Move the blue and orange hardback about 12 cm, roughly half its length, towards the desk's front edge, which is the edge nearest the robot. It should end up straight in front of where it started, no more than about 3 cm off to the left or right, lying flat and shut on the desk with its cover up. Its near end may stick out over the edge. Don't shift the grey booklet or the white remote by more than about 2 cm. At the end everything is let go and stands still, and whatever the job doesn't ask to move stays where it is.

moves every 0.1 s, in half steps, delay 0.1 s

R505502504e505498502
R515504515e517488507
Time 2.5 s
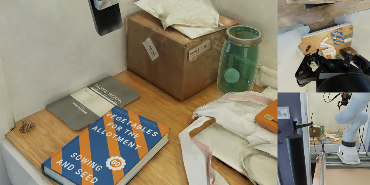C534 R488535331513597519455489588087e374481260

R532510533499496498500e538476516
R553518556499494498500e564462527
R572528582496490497500e593450541
R588540604496488497500e619442561
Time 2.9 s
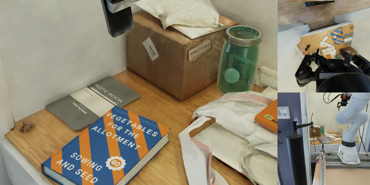C534 R491537334514597519453490588087e378479262

R603556626495486498500e641440580
R609574643494484497500e658444599
R612596660492482498500e670456617
R608616674491480496500e677472634
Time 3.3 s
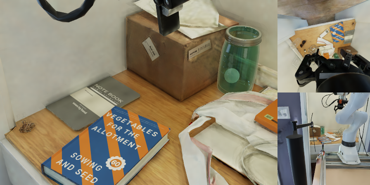C534 R503546351515597519447491584087e395472271

R599638683493480495500e678490647
R588656687493480495500e673512659
R571674686493478495500e663534666
R555686682494478494500e651556669
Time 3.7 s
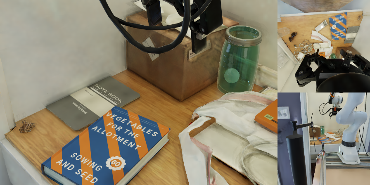C534 R514566376515597518438495579087e418470290

R540694674495480496500e633572667
R523696660497480495500e614586659
R514690643496482493500e594596649
R505678622496482493500e575598634
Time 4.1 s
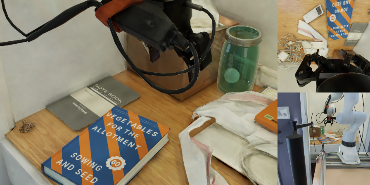C534 R516596400514597518430496571087e436478312

R499660603498484492500e558596616
R497634583499488494500e543586595
R500604564499492494500e528570573
R508566544500494496500e518550550
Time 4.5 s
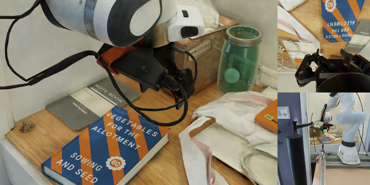C534 R512621414513597518424498565087e445490328

R513530527502498495500e509530529
R518506516
R516494509
R515492506
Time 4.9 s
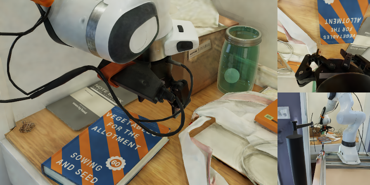C534 R512628418513597519423498563087e447495333

R510494506
R509496504
R507496505
R505498504
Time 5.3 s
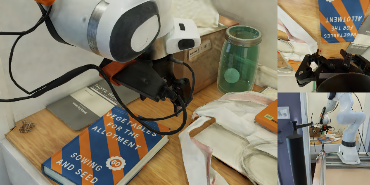C534 R513627419514597519423499563087e447495333

hold
hold
hold
hold
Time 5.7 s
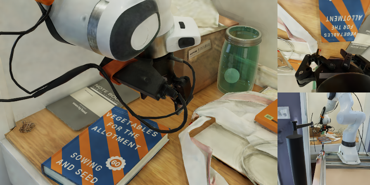C534 R513627419515597519422500563087e447495333

hold
hold
hold
hold
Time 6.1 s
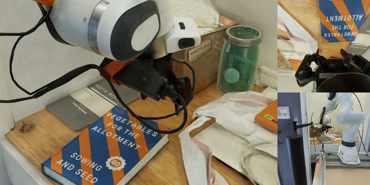C534 R513627419515597519423500563087e447496333

R499512510500500500472
R497522520500500500472
R496538522500500500475
R497550520500498500485
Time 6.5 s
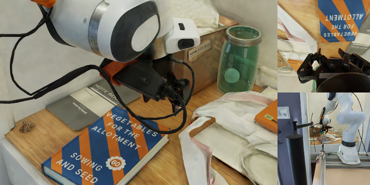C534 R513628420515597519423500563070e447497334

R499562512500498500495
R504566507
R504562503
R501554502
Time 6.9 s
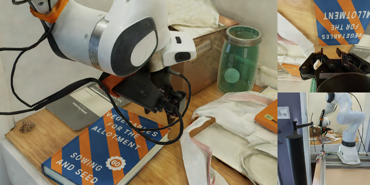C534 R512637422515597519422500563059e449502338

R493534495
R484516488
R471502477
R459496466
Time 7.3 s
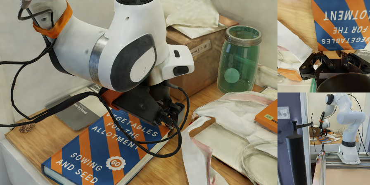C534 R512643421515597519422500563059e450505340

R438492449
R419492430
R404492415496502505500
R398492408496502505500
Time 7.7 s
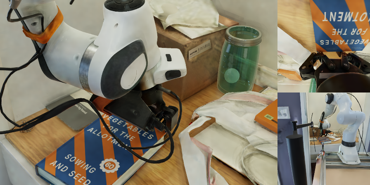C534 R508643419517596521422500562060e448503339

R396490404494502506500
R394490401493502504500
R405490408495500503500
R413492415495500503500
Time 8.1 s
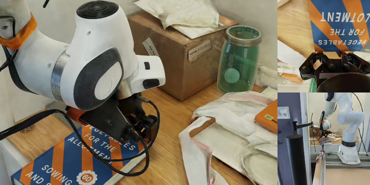C534 R497643411517596521422500563060e443498338

R431490428
R447490440
R476490463
R499490482
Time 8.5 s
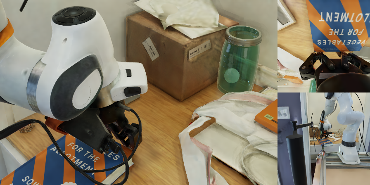C534 R490643405517596520422500563060e440494336

R517470498
R527448508
R524408507496500505527
R516376500496498505527
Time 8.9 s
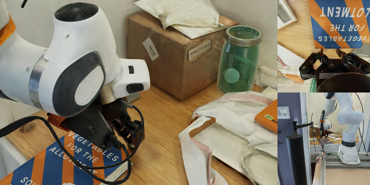C534 R492640406517596520423500564061e439493335

R500348487496498505525
R484332475496496505515
R478374468494496506506
R475422461494496506500
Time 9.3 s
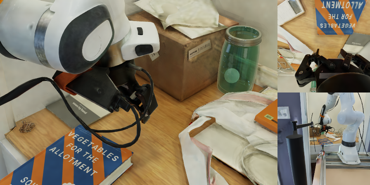C534 R495621410517596521423500564087e436485327

R475466461493496504500
R478494464493496504500
R481502469493496504500
R484500475495498503500
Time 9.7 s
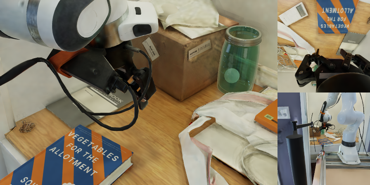C534 R494615408517596520423500564087e433481321

R489494479
R492490486
R495488491
R498492496
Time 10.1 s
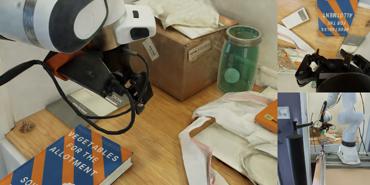C534 R492615405515597519423500564087e432480320

hold
hold
R501504502
R502504504
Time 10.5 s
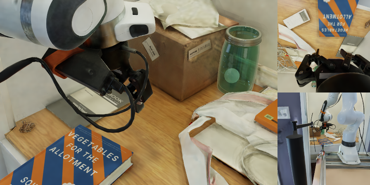C534 R492614404515597519422500563087e432479319

R502504504
R502504504
R502504504
R502504504
R502504504
R502504504
R502504504
R502502504
R503502505
R503500505
R505500504
R505500504
R503500505
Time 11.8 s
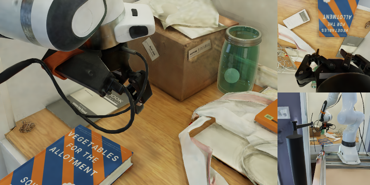C534 R492615404515597518422500563087e432479319

R502500504
hold
hold
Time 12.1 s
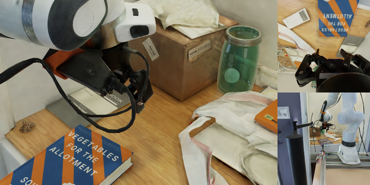C534 R492615405515597518422500563087e432479319

done
